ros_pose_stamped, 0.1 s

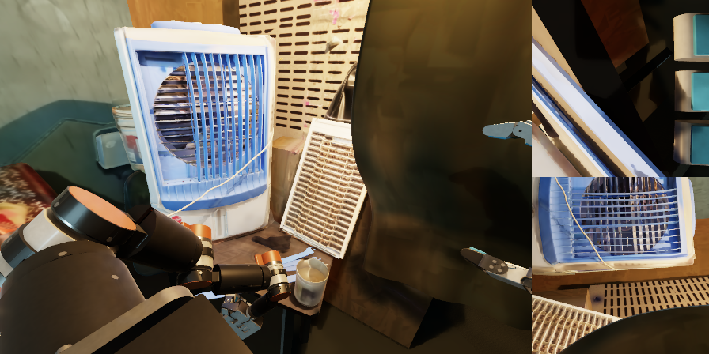R 524 1 582, 21 90 -38, -68 -14 -71, 142, tips -101 -34 150, -164 -201 127, -134 -218 125, -106 -238 122. L 457 543 -10, 82 57 -9, -13 3 -99, 28, tips -101 67 135, -94 107 130, -68 122 129, -39 132 120. Base. Head 45 26. Camera 105 32 780, 63 64 -44, 71 -70 1
right_pose: {position: {x: 0.5240, y: 0.0009, z: 0.5817}, orientation: {x: -0.746, y: 0.367, z: 0.127, w: 0.541}}
right_gripper: {position: 0.1417}
right_thumb: {thumb_x: -0.1011, thumb_y: -0.0338, thumb_z: 0.1495}
right_index: {index_x: -0.1642, index_y: -0.2008, index_z: 0.1266}
right_middle: {middle_x: -0.1342, middle_y: -0.2182, middle_z: 0.1252}
right_ring: {ring_x: -0.1058, ring_y: -0.2376, ring_z: 0.1221}
left_pose: {position: {x: 0.4572, y: 0.5431, z: -0.0100}, orientation: {x: -0.637, y: 0.375, z: -0.280, w: 0.612}}
left_gripper: {position: 0.0283}
left_thumb: {thumb_x: -0.1009, thumb_y: 0.0666, thumb_z: 0.1349}
left_index: {index_x: -0.0938, index_y: 0.1067, index_z: 0.1302}
left_middle: {middle_x: -0.0677, middle_y: 0.1224, middle_z: 0.1290}
left_ring: {ring_x: -0.0388, ring_y: 0.1324, ring_z: 0.1205}
base: {forward: 0.0000, left: 0.0000, turn_left: 0.000}
head: {pan: 0.794, tilt: 0.454}

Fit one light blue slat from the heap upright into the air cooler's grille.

right_pose: {position: {x: 0.5239, y: 0.0010, z: 0.5819}, orientation: {x: -0.746, y: 0.367, z: 0.127, w: 0.542}}
right_gripper: {position: 0.1415}
right_thumb: {thumb_x: -0.1017, thumb_y: -0.0338, thumb_z: 0.1495}
right_index: {index_x: -0.1638, index_y: -0.2004, index_z: 0.1269}
right_middle: {middle_x: -0.1347, middle_y: -0.2188, middle_z: 0.1247}
right_ring: {ring_x: -0.1052, ring_y: -0.2367, ring_z: 0.1227}
left_pose: {position: {x: 0.4582, y: 0.5435, z: -0.0126}, orientation: {x: -0.637, y: 0.376, z: -0.280, w: 0.611}}
left_gripper: {position: 0.0194}
left_thumb: {thumb_x: -0.1006, thumb_y: 0.0688, thumb_z: 0.1334}
left_index: {index_x: -0.0899, index_y: 0.1003, index_z: 0.1257}
left_middle: {middle_x: -0.0640, middle_y: 0.1158, middle_z: 0.1245}
left_ring: {ring_x: -0.0357, ring_y: 0.1264, ring_z: 0.1154}
head: {pan: 0.791, tilt: 0.455}
